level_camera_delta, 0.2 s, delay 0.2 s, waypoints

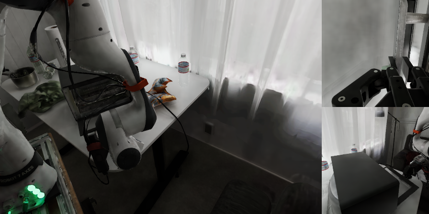R -257 611 599, -41 47 78, -22 -88 41, 17. Camera 653, -5 63 77, 100 7 0

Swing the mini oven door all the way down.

R499500496500500501513
